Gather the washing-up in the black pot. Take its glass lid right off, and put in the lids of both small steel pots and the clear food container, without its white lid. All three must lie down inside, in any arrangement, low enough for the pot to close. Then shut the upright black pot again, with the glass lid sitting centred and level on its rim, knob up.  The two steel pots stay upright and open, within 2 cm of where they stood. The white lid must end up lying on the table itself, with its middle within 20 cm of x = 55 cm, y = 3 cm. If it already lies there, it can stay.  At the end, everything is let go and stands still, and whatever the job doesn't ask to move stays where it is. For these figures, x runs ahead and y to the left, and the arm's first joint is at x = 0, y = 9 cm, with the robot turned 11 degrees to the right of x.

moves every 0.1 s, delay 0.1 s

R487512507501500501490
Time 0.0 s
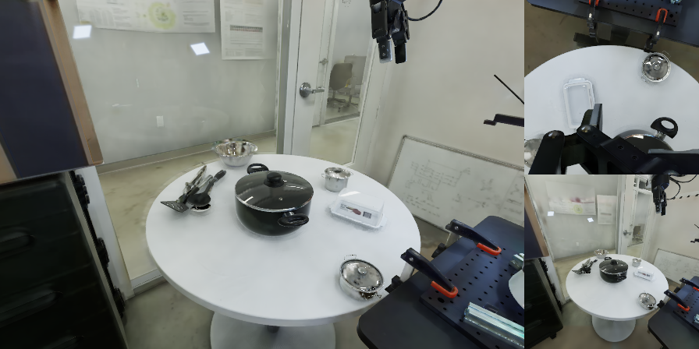C527 R571513395519595476430496428088e627431316

R475525514503500502490
R456543524505500504491
R442557530506501505500
R434566533506501505500
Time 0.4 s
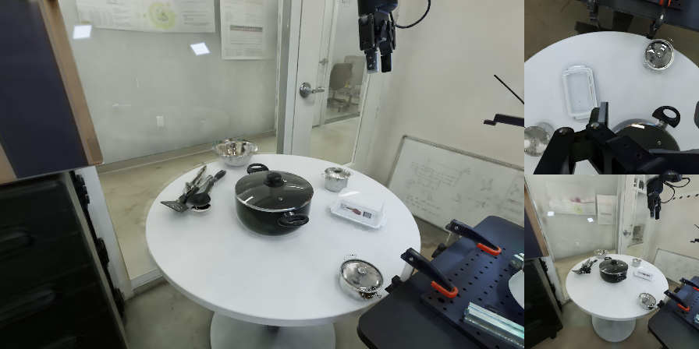C527 R564520400516597480431497428078e624431320

R432569534506502506500
R431568536506502506500
R430565537506502506500
R429563539506502506500
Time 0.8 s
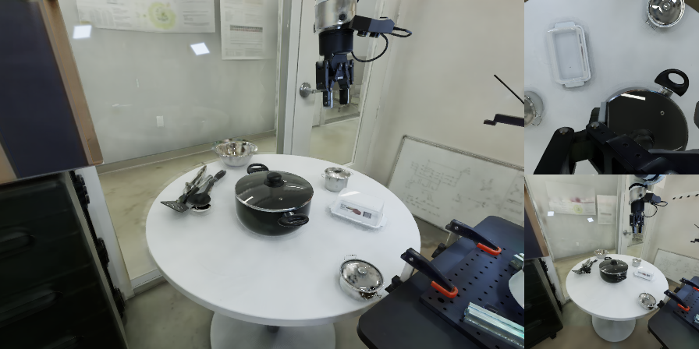C527 R545541409511599488431499427077e613433333

R429563540506502506500
R432563540506501506500
R435564540507501505500
R448555534506501504500
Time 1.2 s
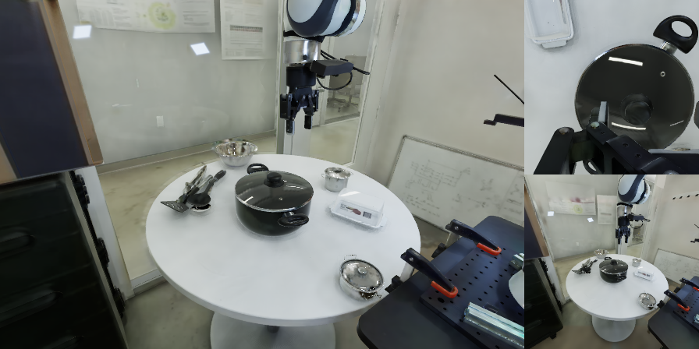C527 R526560419503600494431498428077e600440347

R459546528505501502500
R474533520504501501500
R484522515503501501500
R491511511
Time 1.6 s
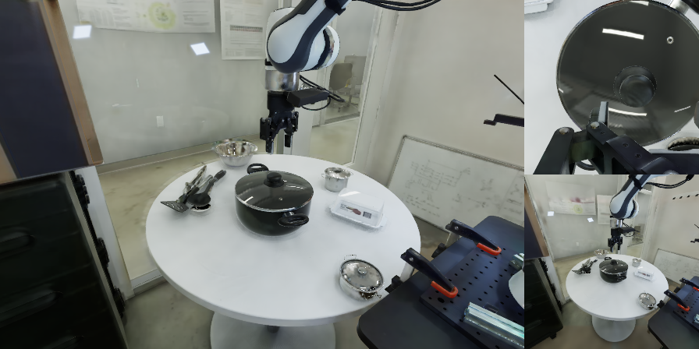C527 R515573425500600497431498428077e591449356

R495504508
R497500506
R498499505
R498499505
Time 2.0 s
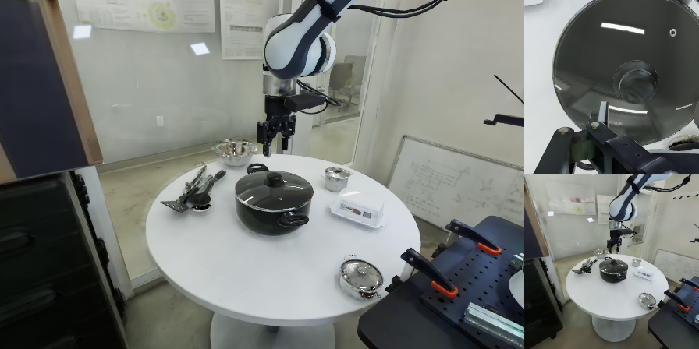C527 R513576426499600498430498428077e589451358

R499500504
R499501503
R500501502
R500501501
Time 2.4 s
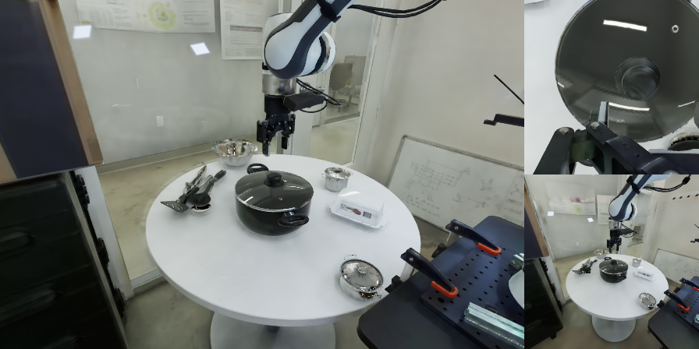C527 R513576427499600499430499429077e589451358

hold
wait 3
R501513499
R501527498
R501537498
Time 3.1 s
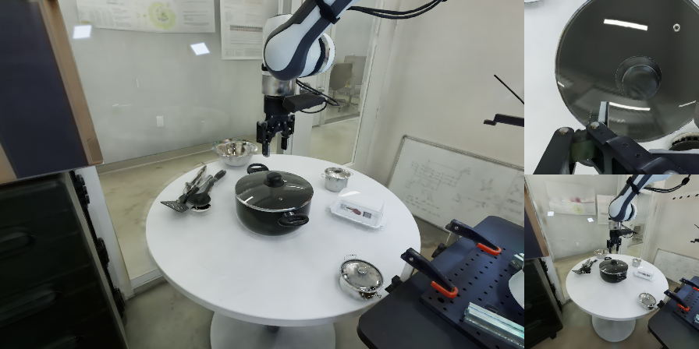C527 R513577428500600500430499429077e588452358

R502540497
R503536498
R502527498
R502519499
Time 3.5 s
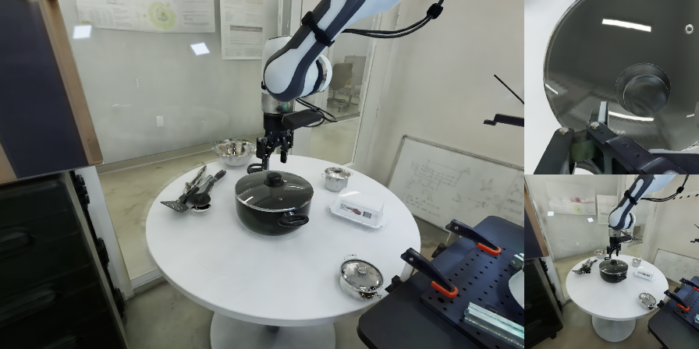C527 R513589427500600499430499428077e585456361

R501514499
R501511499
R501510499
R501508500
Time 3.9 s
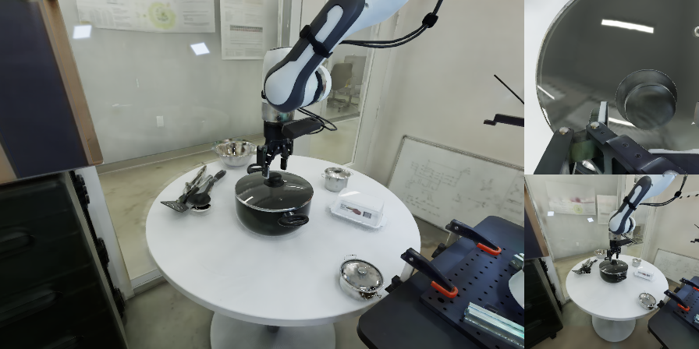C527 R513594427500600499430499428077e583459363

R501508500
R501508500
R501508500
R500506500
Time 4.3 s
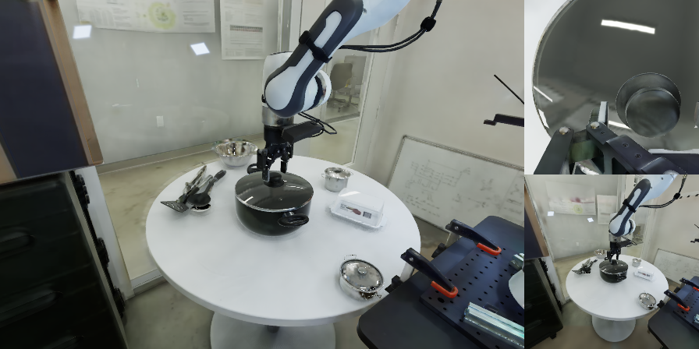C527 R513596427500600499430499428077e583460364

R500504500
hold
hold
hold
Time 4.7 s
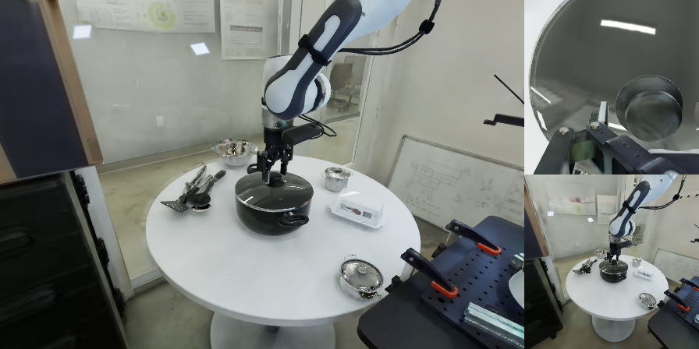C527 R513597427500600499430499428077e582460364

hold
R501500500500500500460
R500500500500500500460
R500500500500500500460
R500500500500500500460
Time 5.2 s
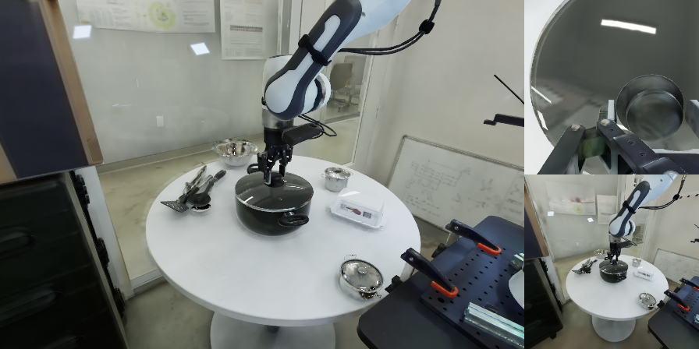C527 R513597427500600499430499429060e582460364

R500500500500500500460
R500500500500500500460
R500500500500500500460
R500500500500500500460
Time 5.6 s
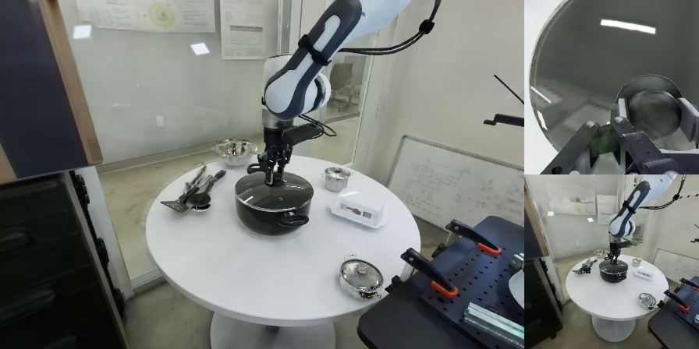C527 R513597427500600499430499429047e582460364

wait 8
R500489500
R500479500
R495466496
R489454492
R472450477
R456451464
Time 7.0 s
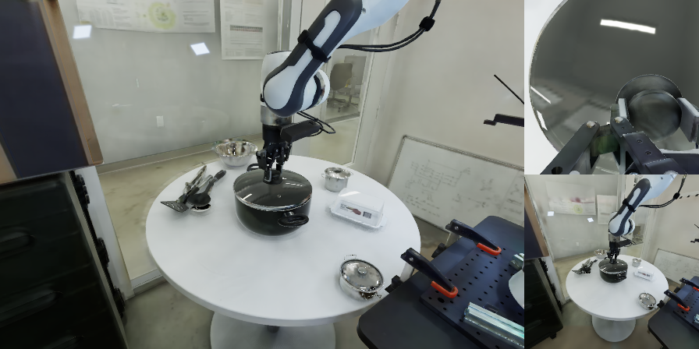C527 R511594427499600500430500429047e582459363

R440460449
R431470442
R428481441
R426489444
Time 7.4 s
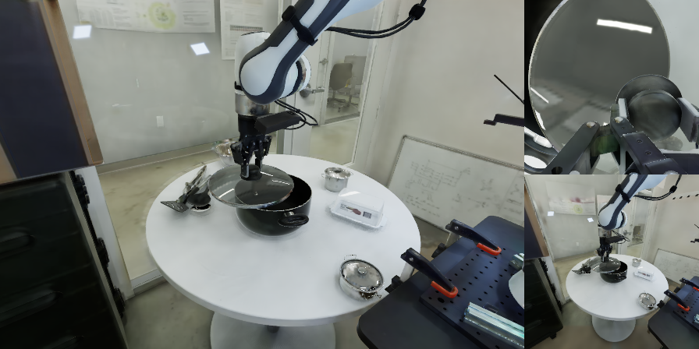C527 R493585413498600501430499428047e578458356

R427503449
R428514454
R438531464
R448544472
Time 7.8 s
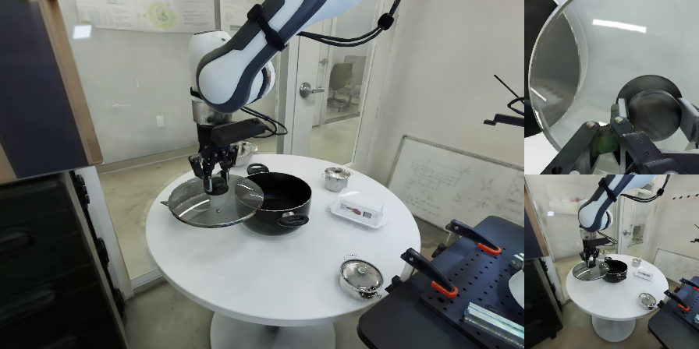C527 R471588394499600501430499428047e568465351

R464557485
R475565495
R483559503
R486550507
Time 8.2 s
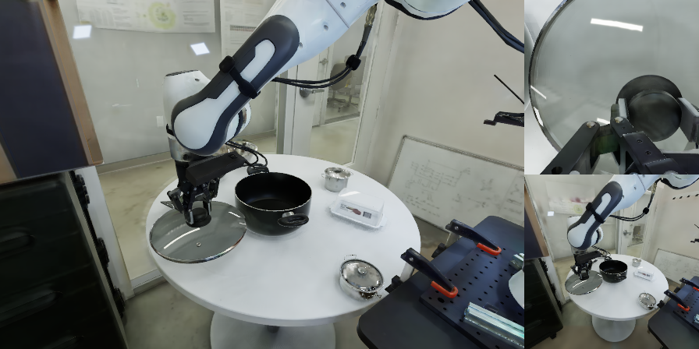C527 R462607386501600499430500428047e558480351

R488533508
R488521506
R488510505
R489504504
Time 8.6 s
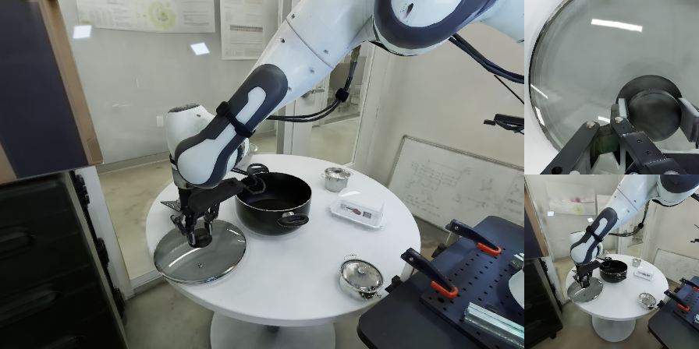C527 R462622387501600499430500429047e554492353

R491501504
R494502503
R496502502
R497502501
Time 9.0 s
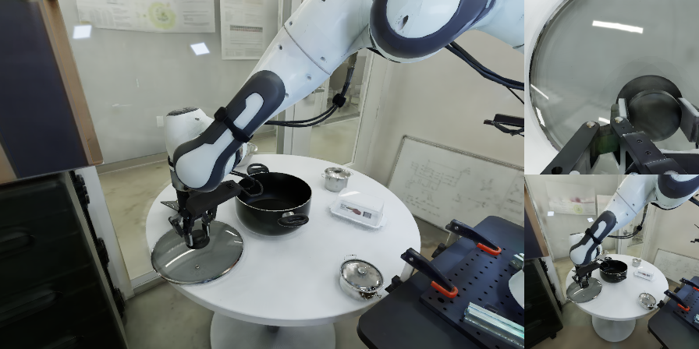C527 R460623388500600500430500428047e554494353

R498502501
R498502501
R498502501
R498502501
R499502500
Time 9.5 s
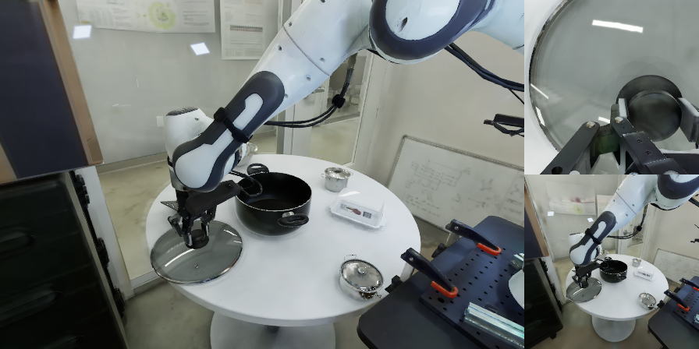C527 R459623388500600500430500428047e554494353

R500502499
R501502499
R502502499
R502502499
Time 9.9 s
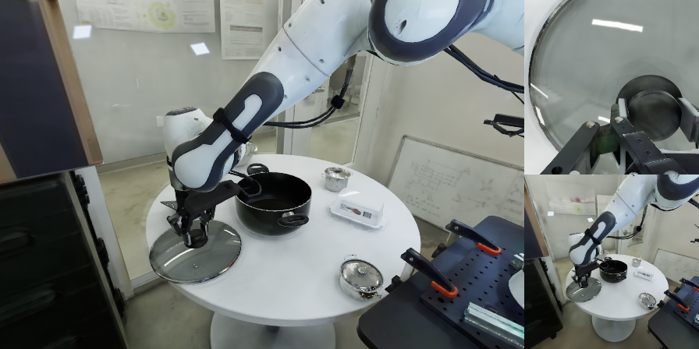C527 R459623389499600500430499429047e553495353

R502502498500500499522
R502502498500500499522
R502502499500500499522
R502501499500500499515
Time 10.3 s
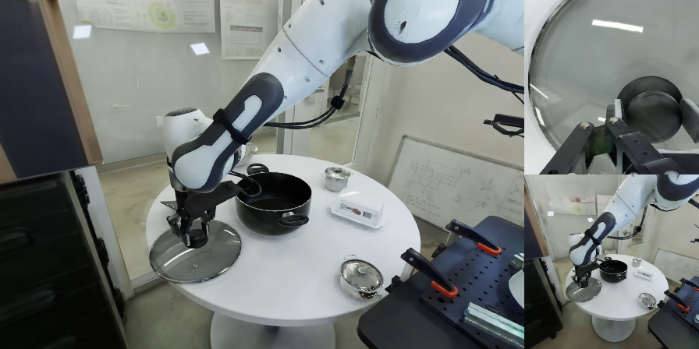C527 R459624388499600500430500428058e553495353

R501497500500500499506
R500495501
R500494500
R501496500
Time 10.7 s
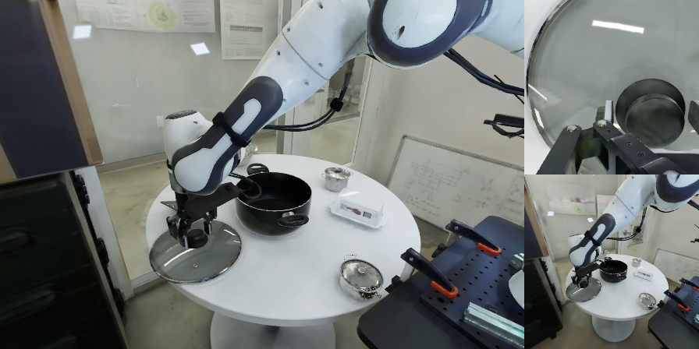C527 R459624388500600500430500428069e553496352

R502497499
R502498499
R502498499
R502498499
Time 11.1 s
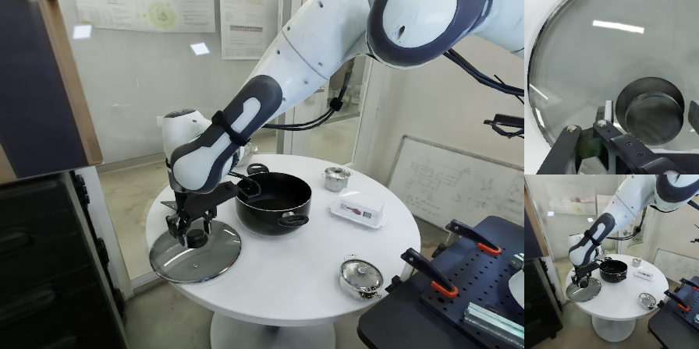C527 R459624388500600500430500428069e553496352

R502484499
R502470499
R507454498
R514444495
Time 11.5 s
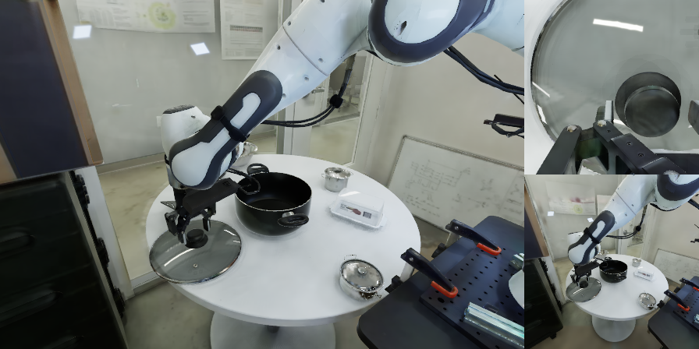C527 R458620389500600501430500428069e554493352

R535447488
R555454482
R578466476
R591475472
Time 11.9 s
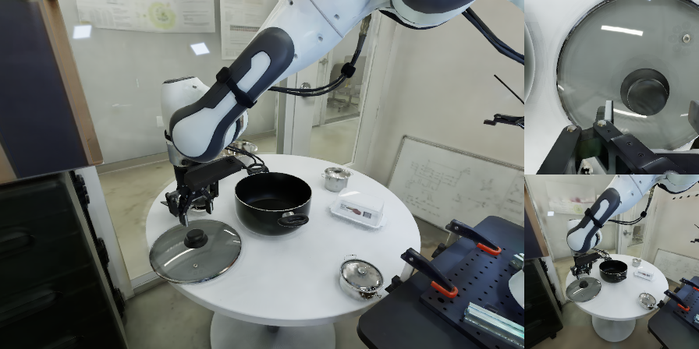C527 R463606388501600501430502428069e558479350

R600482469
R604485467
R604487467499500503500
R602487467500499504500
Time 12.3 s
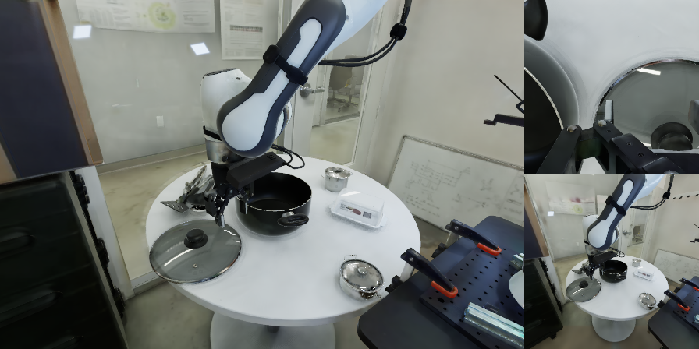C527 R488602381503600500430502429069e569461348

R600488467500499504500
R598488468500498504500
R596489469501497504500
R594490471501497504500
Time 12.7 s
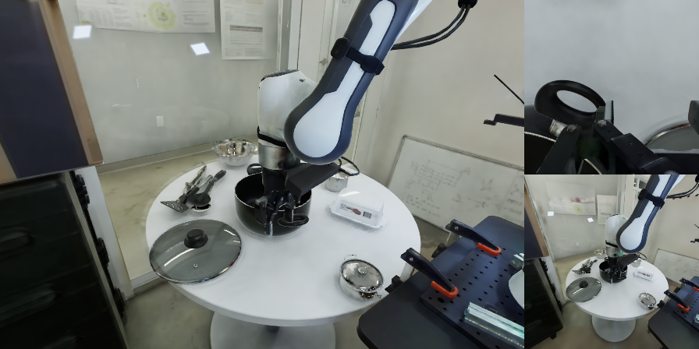C527 R517602373504600499428502430069e582448344

R592492472501497504500
R591494472501496504500
R582498476502496505500
R573501478502496505500
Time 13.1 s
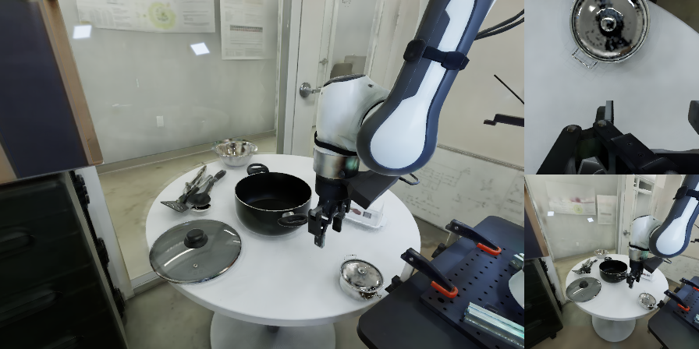C527 R544603364504600498428502431069e592441340

R552507484502496505500
R533513488502496504500
R514513493502496504500
R502515495501497504500
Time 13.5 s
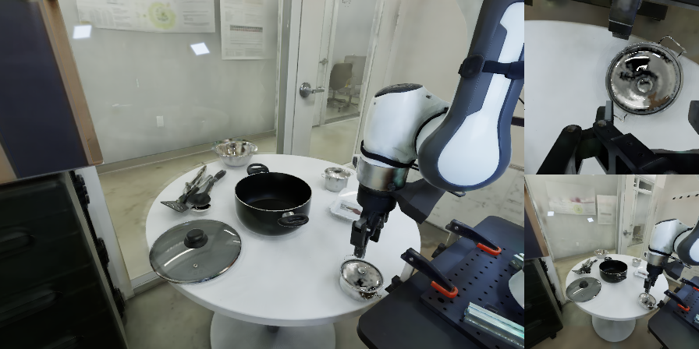C527 R562606360503600499428502430069e595440339

R496511498501497504500
R495508500501498503500
R494504501501498503500
R492501501501497503500
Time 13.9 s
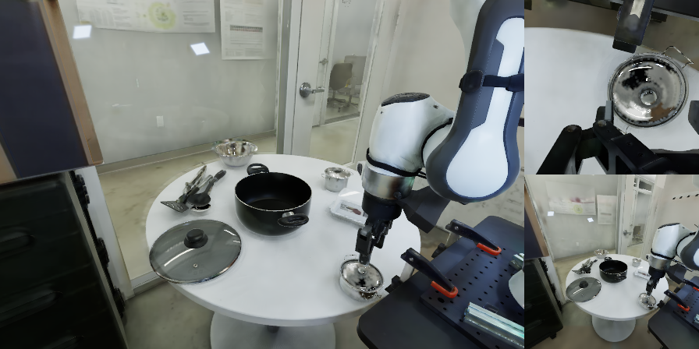C527 R564609359503600499429501430069e591441340

R491500502501498504500
R491500502501498504500
R493501501501498503500
R496501500
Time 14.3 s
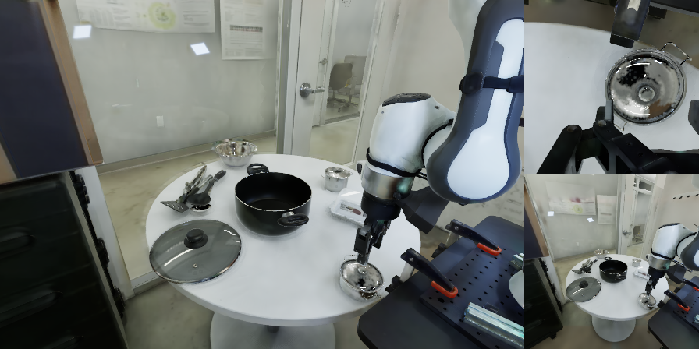C527 R562609359501600500429501429069e591442341

R498501500
hold
hold
hold
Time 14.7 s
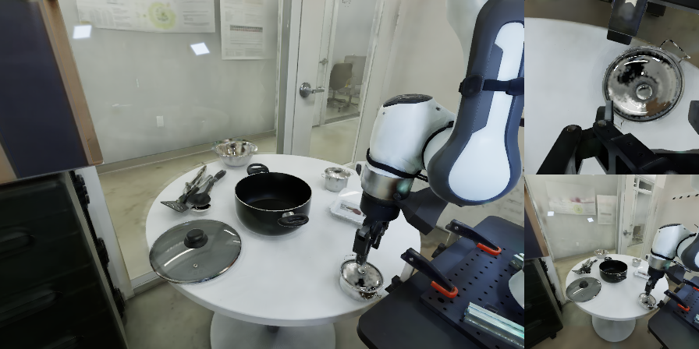C527 R562609359500600500430500429069e590442341

hold
hold
R501508499500500500468
R501515498500500500468
R502519498500500500471
